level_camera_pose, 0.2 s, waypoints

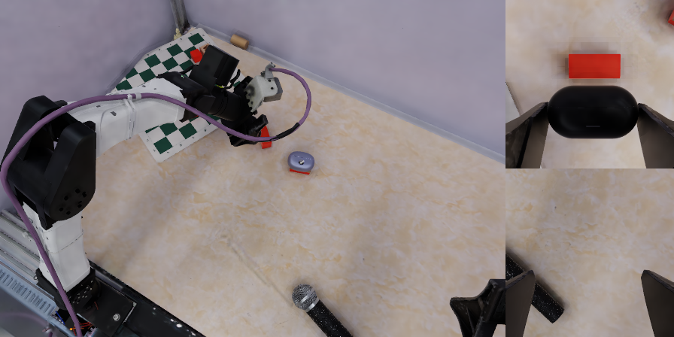R 334 483 7, 0 72 69, 100 3 -4, 87. L 0 675 404, 67 72 18, 26 -1 -96, 69. Camera 753, 1 92 40, 100 -1 0
R583621252500572569600503496087 L500669351567572518526499404069

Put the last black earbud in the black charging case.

L500669350567572517526499403028
